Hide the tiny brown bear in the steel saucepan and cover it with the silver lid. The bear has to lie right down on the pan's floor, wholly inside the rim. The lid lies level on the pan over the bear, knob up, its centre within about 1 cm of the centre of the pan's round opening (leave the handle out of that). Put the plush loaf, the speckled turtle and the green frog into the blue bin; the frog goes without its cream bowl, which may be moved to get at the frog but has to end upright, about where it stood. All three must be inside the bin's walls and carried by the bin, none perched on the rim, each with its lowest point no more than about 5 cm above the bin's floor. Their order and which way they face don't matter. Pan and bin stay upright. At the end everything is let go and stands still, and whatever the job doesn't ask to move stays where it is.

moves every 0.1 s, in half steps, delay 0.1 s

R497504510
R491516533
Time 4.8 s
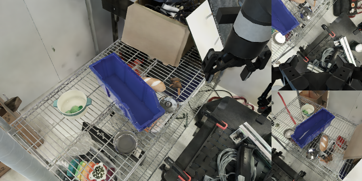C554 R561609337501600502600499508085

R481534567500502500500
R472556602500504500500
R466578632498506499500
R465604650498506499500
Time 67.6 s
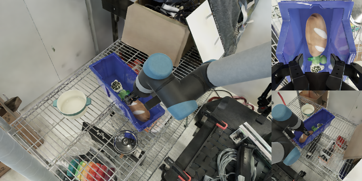C554 R503676369479594526422500438060

R500392500
R515368490502500501525
R531372477502500501525
R528420481502500501523
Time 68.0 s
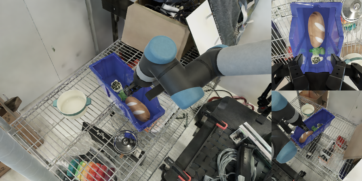C554 R504659367479594526422500438068

R512462493502500501510
hold
hold
hold
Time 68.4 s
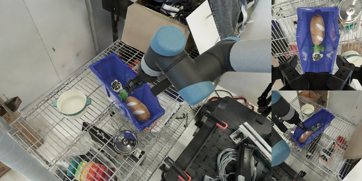C554 R506652366479594527422500438084

hold
hold
hold
hold
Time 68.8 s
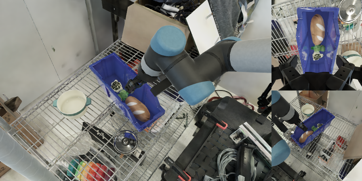C554 R506652366479594527422500438084

hold
hold
hold
hold
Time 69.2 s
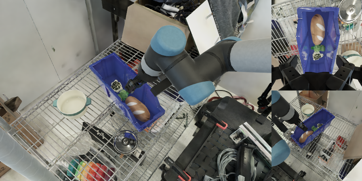C554 R506652366479594527422500438084

hold
hold
hold
hold
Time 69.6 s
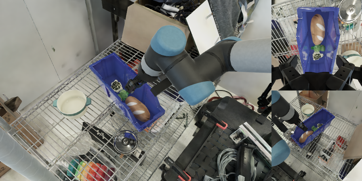C554 R506652366479594527422500438084

done
